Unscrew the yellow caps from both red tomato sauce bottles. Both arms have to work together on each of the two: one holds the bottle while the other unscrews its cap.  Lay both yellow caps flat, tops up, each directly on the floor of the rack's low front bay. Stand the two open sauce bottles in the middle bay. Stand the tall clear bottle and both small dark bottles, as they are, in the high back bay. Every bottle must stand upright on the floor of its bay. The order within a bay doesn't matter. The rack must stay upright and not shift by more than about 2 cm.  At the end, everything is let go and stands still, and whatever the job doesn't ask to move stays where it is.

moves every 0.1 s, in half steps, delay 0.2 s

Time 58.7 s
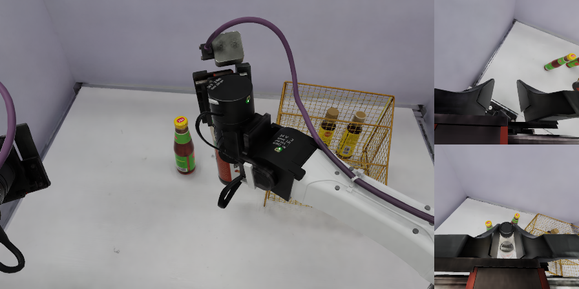C550 R501609374486514598598487516030 L415619334468545583593500536054

R554362482521498522490
R565358485521498522490
R557368486520498520490
R569360484521500522490
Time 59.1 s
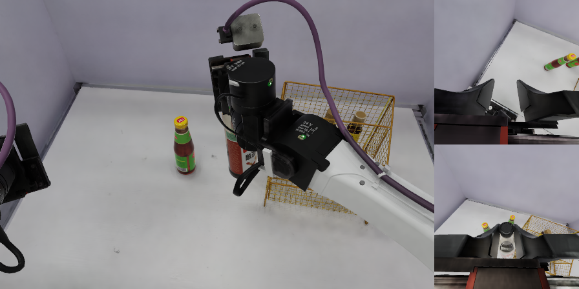C550 R507603374486514598598488516030 L415619334468545583593500536054

R572358482520498520490
R581358485520496520490
R568370482522498520490
R573376484522498520490
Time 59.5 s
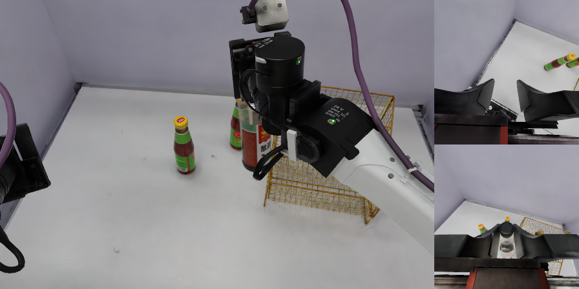C550 R515597376486515598598489516030 L415619334468545583593500536054

R571382484522496518490
R553390484522494518490
R561390487524496517490
R557390486526496517490
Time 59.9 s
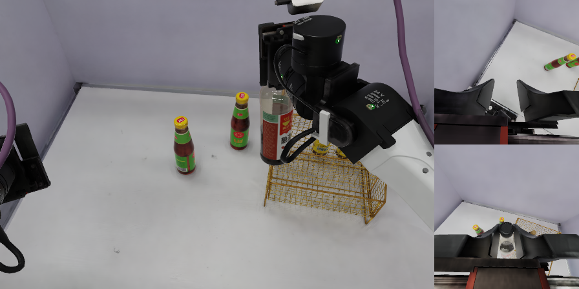C550 R525592377487517598598490515030 L415619334468545583593500536054

R555388486526494517490
R544386483528496517490
R536388482530496517490
R528390481532494517490
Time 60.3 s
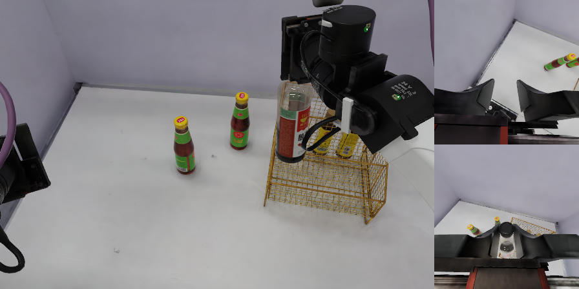C550 R534592380487519597598491515030 L415619334468545583593500536054

R528392481532496517490
R532394484532498517490
R529398485532498515490
R525402485532498515490
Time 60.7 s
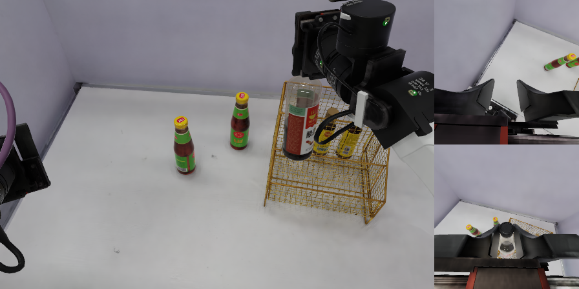C550 R537590380486519597598492516030 L415619334468545583593500536054

R523404485532498513490
R521406486532498513490
R516408484532498513490
R512410485532498513490
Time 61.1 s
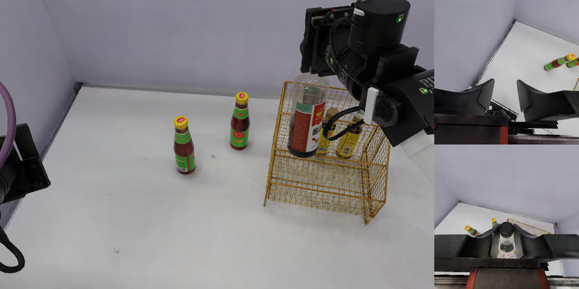C550 R541590381486518597599493516030 L415619334468545583593500536054

R506410485531498511490
R504410485532498513490
R506408485532498513490
R506408485532500513490
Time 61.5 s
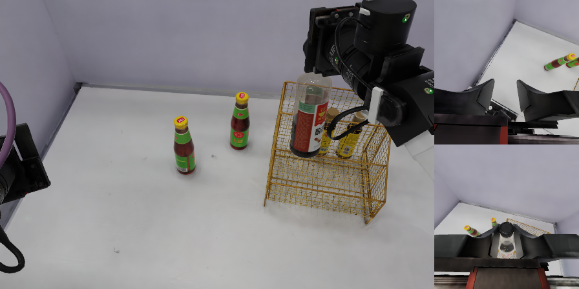C550 R542590381485518597598494516030 L415619334468545583593500536054

R507412487531500511490
R505422491527500509490
R502442500521500508490
R499464506515500504490
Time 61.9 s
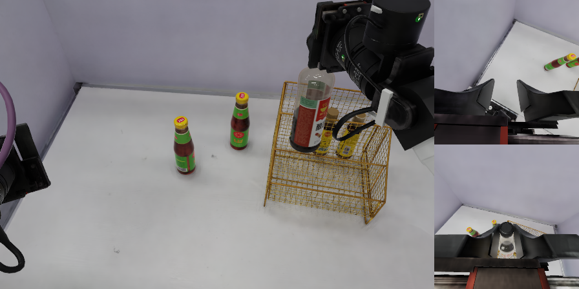C550 R542584379484512598598495517030 L415619334468545583593500536054

R497480508508500503490
R497488508
R497494506
R499498506
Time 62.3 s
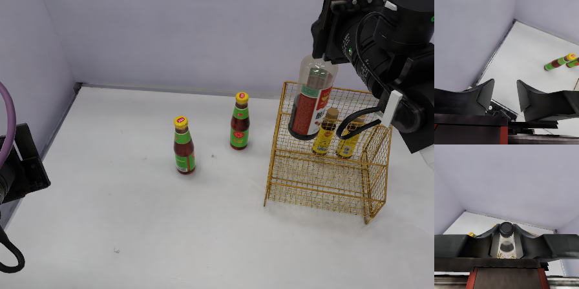C550 R543579378484505599599497516030 L415619334468545583593500536054

R498502504
R498502504
R498502504
hold
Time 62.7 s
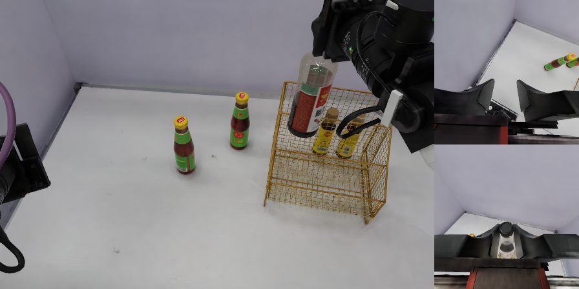C550 R543578379484504599599497516030 L415619334468545583593500536054

R502502514
R505502526
R508504537
R507506544
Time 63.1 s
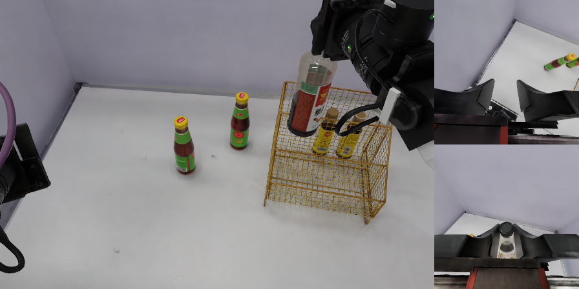C550 R543578380484504599599497516030 L415619334468545583593500536054

R505506542
R504504540
R504500538
R504496538
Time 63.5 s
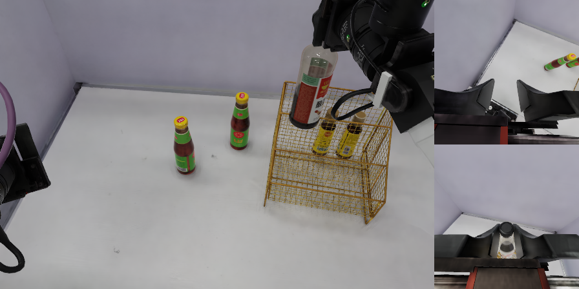C550 R545579387486505599599497514030 L415619334468545583593500536054

R504496538
R504496538
R504498536
R504498538
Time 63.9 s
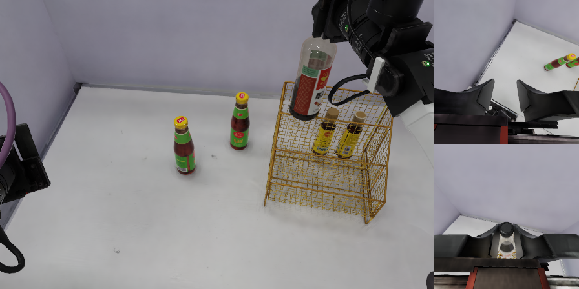C550 R546580394485505599599497515030 L415619334468545583593500536054

R504500536
R504502536
R505506530
R505508528
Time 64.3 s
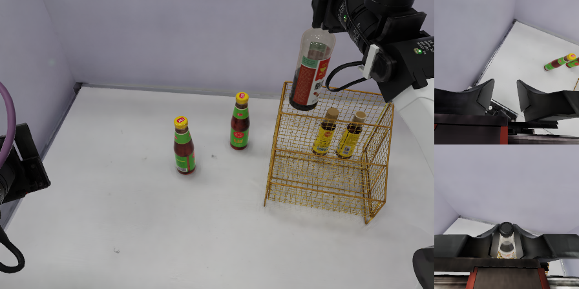C550 R547580401485504599599497515030 L415619334468545583593500536054

R504512520
R502516518
R499522508
R500526504
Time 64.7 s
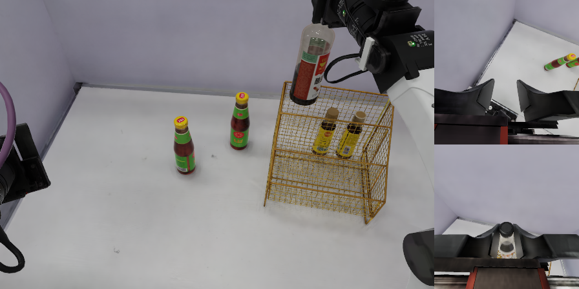C550 R548581406485504599599497515030 L415619334468545583593500536054

R500532502
R502538496
R504522485
R507504475508502501490
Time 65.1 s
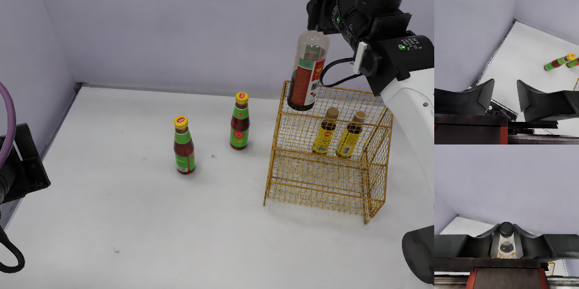C550 R547588409483507598599497517030 L415619334468545583593500536054

R507490473508502501490
R507488473508502501490
R507486473508502501490
R507490471508502501490
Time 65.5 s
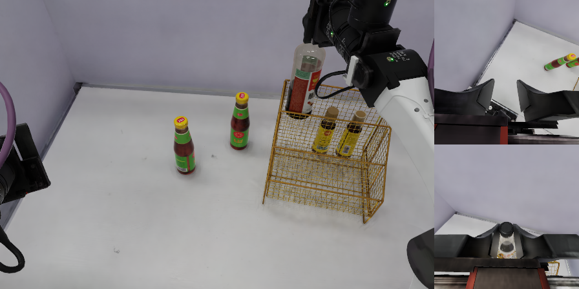C550 R547594410483508598598497517030 L415619334468545583593500536054

R507492471506502501490
R507494473506502501490
R505496475506502501490
R505492475506502501490
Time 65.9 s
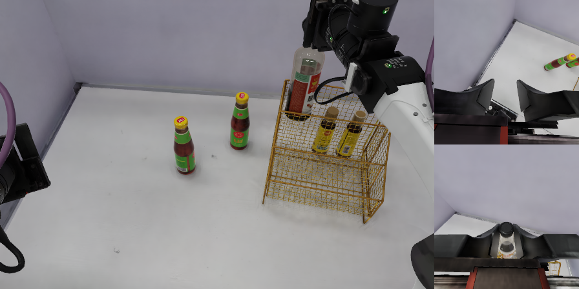C550 R547596409483507598598497517030 L415619334468545583593500536054

R505486475506502501490
R505480475506502501490
R507478473506502501490
R507478473506502501490
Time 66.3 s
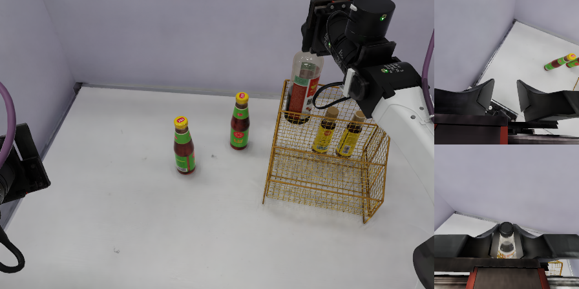C550 R547598409483507598598497517030 L415619334468545583593500536054

R505478473506502501490
R506476477
R504482485
R499498492
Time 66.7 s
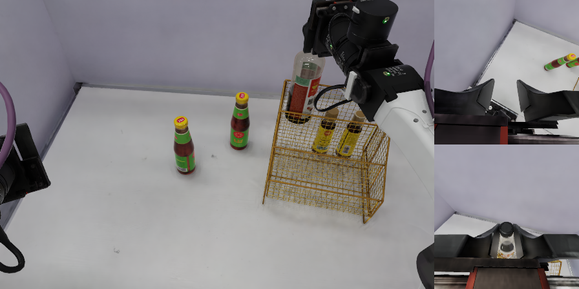C550 R547596407484505599599497517030 L415619334468545583593500536054

R498514500
R497524506494500499490
R497524506492500499490
R497518506494500499490
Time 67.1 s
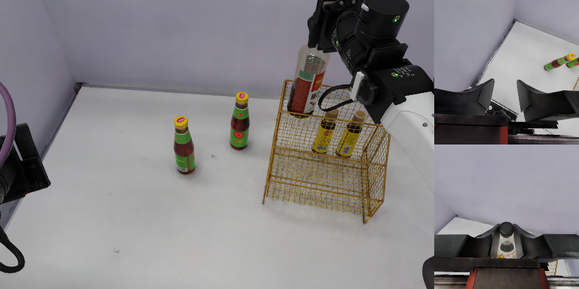C550 R548592405484501599599497516030 L415619334468545583593500536054

R497534506
R499550506
R499574506
R500578502
R500566496
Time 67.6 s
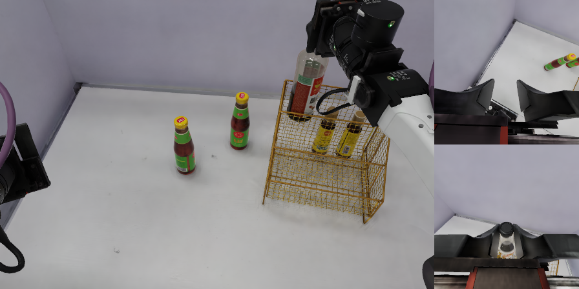C550 R548598406485504599599497515030 L415619334468545583593500536054

R499548492508498503490
R499534490513498505490
R499534492513498505490
R497534494510498503490
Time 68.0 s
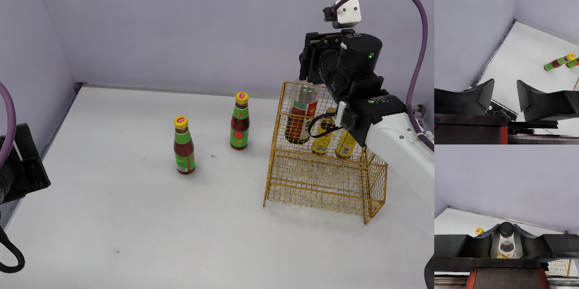C550 R548615406485510598599496515030 L415619334468545583593500536054

R496526496512498503490
R496514496513498505490
R496498498513498505490
R498492500513498505490
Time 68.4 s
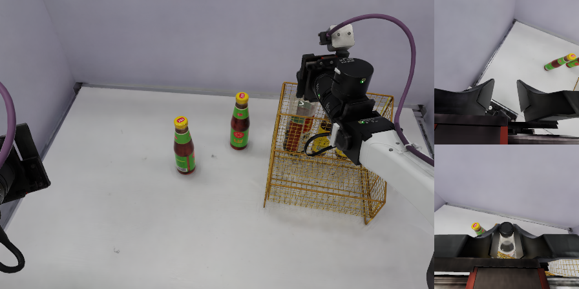C550 R549626405485510598599496515030 L415619334468545583593500536054

R496490500510498503490
R496496500510498503490
R496502500508498503490
R496508500506498501490
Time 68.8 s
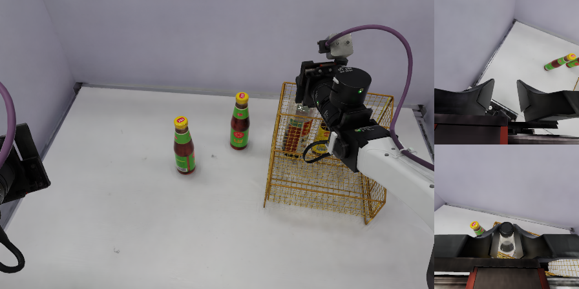C550 R549628405485507599599496515030 L415619334468545583593500536054

R496514500
R496520500
R496522500
R496522500
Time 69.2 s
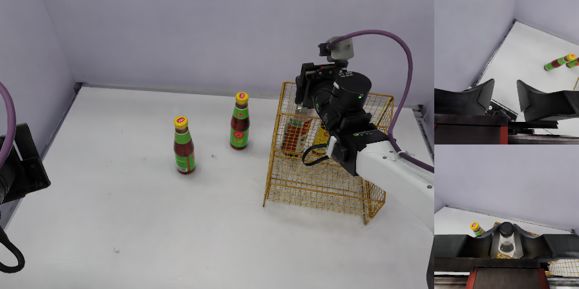C550 R549628405485504599599497515030 L415619334468545583593500536054

R496522500
R496522502
R496522502
R496522500
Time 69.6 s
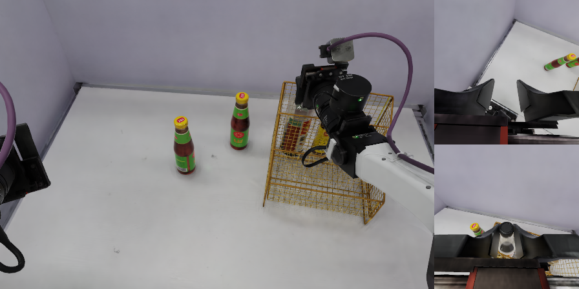C550 R549628405485502599599497515030 L415619334468545583593500536054

R496520502
R496520502494498501490
R498520502494498499490
R498520502494498499490
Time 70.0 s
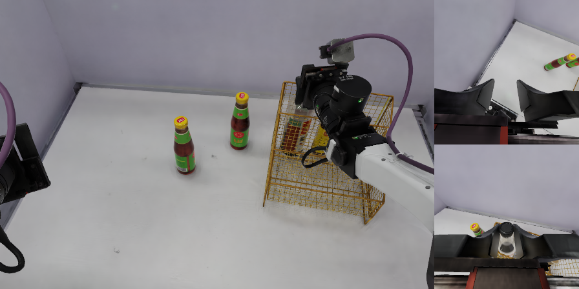C550 R549628405485501599599497515030 L415619334468545583593500536054

R498520502494498499490
R496520500494498499490
R496518500494498499490
R496518500
R498518502
R498518502
R498518502
R498518500
R498518500
R498516500
R500516500
R500516500
R500516500
R498516500
R498514500
R500514500
R500514500496500498525
R500514500496500498525
R500514500496500498523
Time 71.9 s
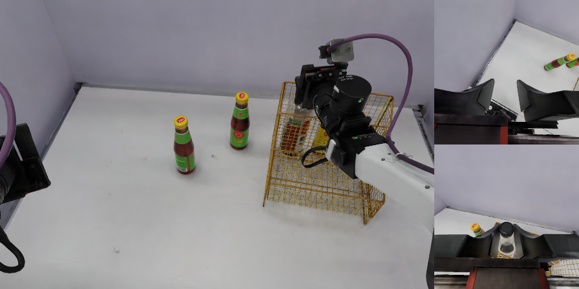C550 R548628405485501599599497515030 L415619334468545583593500536054

R504500498
R508472495508504503500
R508462495510504503500
R508464495510504503500
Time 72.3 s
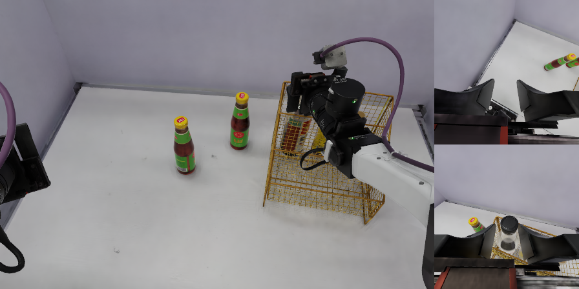C550 R547635406483508598598496518054 L415619334468545583593500536054

R507456491510504503500 L511510509502500502500
R506452485510504503500 L522522516504500502500
R508450481508504503500 L537538528506500503512
R508456479504504502500 L540550536510496503512
R510462477 L541550540514492502518
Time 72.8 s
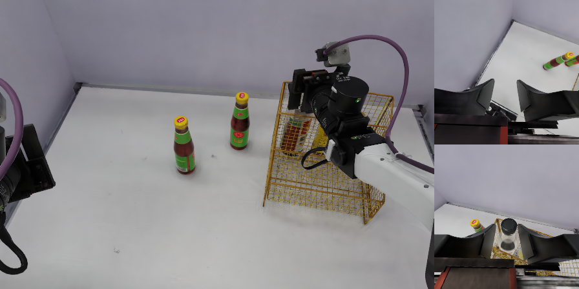C550 R548630404483505598598496517054 L418620335470545584594501533055

R509468473 L539548544518490502510
R513472468 L539544546520490500516
R516474464496504500500 L542544550520490500510
R522482461494506501500 L546544551518490500507
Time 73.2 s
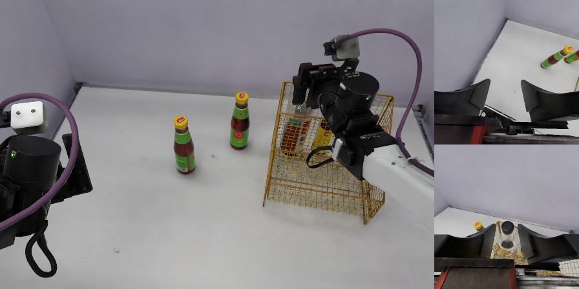C550 R549623401484502599599497516054 L426629340472542586595503530075

R528496461492508499500 L550546551518492500500
R532510460490510499500 L552548551518494502500
R534518462488512499500 L550548549520494500500
R529522475490510499500 L550546549520494500500
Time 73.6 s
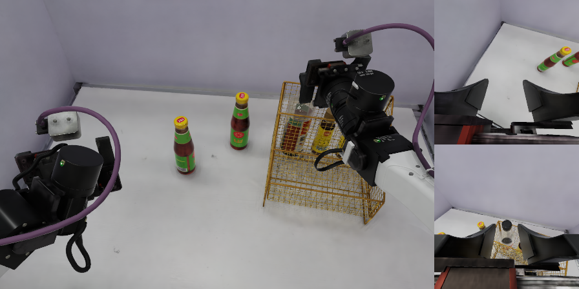C550 R550617395484501599599497516054 L434638347471537589595503530083

R523518489490508499500 L552544549520494500500
R518520500492506499500 L554544548520496500500
R514522502492506499500 L553546546520498500500
R512518503494506501500 L551546545520498500500
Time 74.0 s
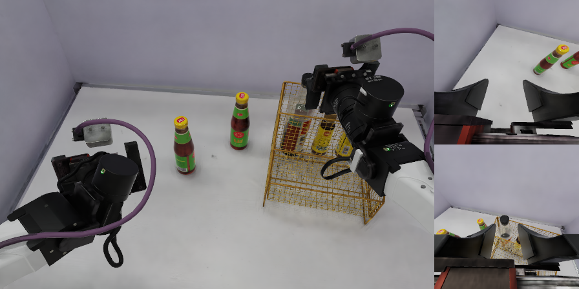C550 R553617390486503599599497514054 L442647354471531591595503530083

R512516503494506501500 L551542545520498500500
R510516503494504501500 L551538545520498502500
R508514503 L551542545518500502500
R502510504 L551542541518500502500
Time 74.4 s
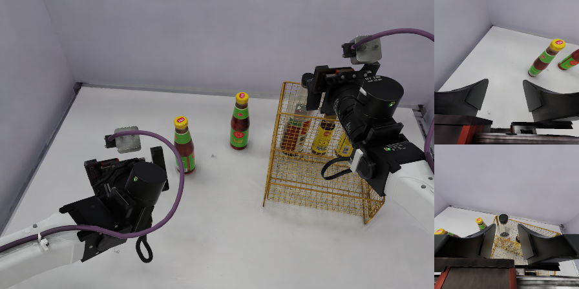C550 R554618390488504599599497512054 L451656361471526592596502529083

R500506502 L551542541518500502500
R498504502 L553542541520500502500
R498502502 L551542539518500502500
R498502502 L551542539518500502500
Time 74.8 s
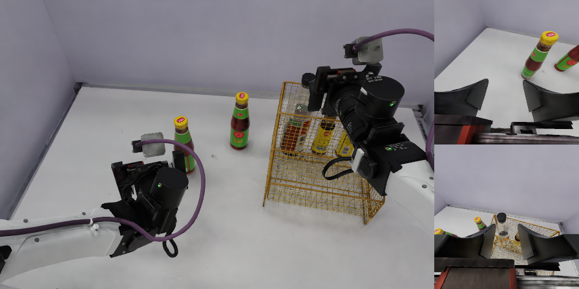C550 R555619390489506599599497511054 L460665368472520594596502528083

R498502502 L551538539518500502500
L550530537520500500500
L548516537520500498500
L546500533519500494500
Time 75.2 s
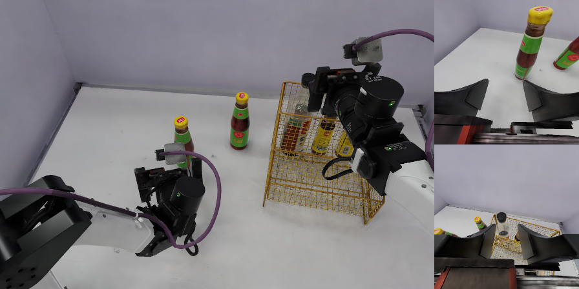C550 R555620390489506599599497511054 L467677373473514595596505527083

L533486525515500494500
L526490519514500496500
L522496516510500499500
L522504514508500501500
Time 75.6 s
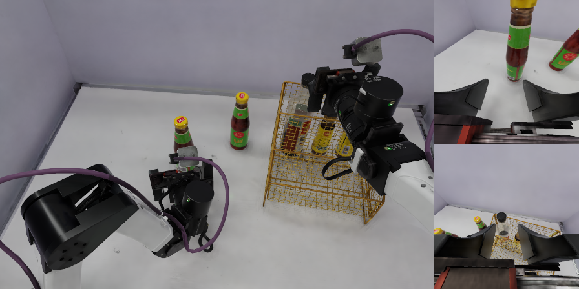C550 R555620391489506599599497511054 L473680378474508596597503526083

L519506512
L519502510
L519502510
L519504510504500502500
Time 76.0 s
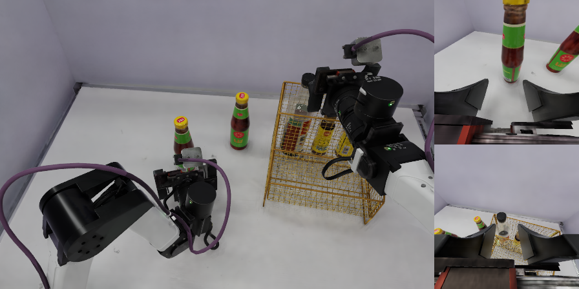C550 R555620391489506599599497511054 L475682380474505596597501526083

L517508508
L513506505
L508500501
L508496501
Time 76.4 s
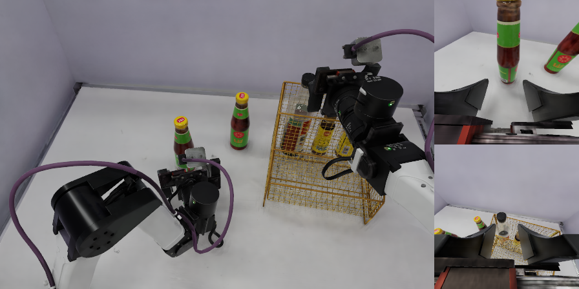C550 R555620391489506599599497511054 L477683381474504596597501526083

L506496501
L506498499
L506498499
L506500499
